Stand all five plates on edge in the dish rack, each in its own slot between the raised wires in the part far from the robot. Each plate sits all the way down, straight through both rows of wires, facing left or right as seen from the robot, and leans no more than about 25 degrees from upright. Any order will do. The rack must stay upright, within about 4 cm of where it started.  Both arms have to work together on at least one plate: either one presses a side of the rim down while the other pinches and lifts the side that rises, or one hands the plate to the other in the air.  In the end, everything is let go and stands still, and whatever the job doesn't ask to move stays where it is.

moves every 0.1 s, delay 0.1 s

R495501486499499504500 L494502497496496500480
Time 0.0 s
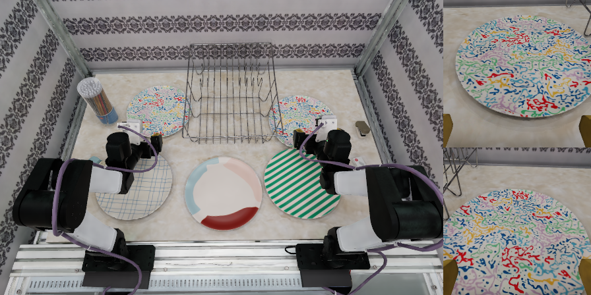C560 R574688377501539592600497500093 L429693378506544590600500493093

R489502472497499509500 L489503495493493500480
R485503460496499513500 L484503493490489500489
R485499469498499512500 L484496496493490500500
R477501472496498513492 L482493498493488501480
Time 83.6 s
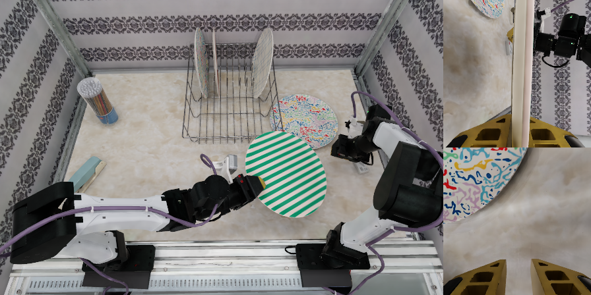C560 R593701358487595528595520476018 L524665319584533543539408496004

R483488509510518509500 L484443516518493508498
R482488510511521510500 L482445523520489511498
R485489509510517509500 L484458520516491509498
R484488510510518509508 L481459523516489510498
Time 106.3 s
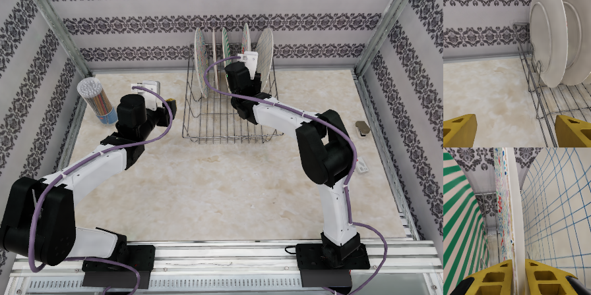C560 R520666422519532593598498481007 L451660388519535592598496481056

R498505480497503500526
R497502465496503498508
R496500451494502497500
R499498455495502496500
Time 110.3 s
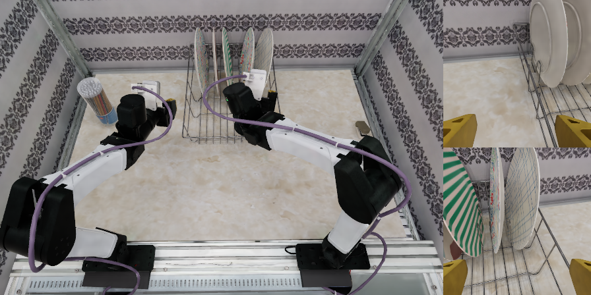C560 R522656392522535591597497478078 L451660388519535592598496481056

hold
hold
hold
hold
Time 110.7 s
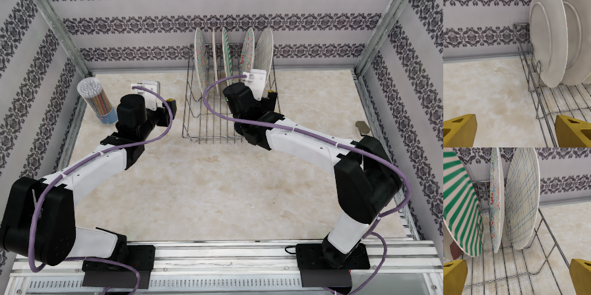C560 R522656392522535591597497478078 L451660388519535592598496481056

done
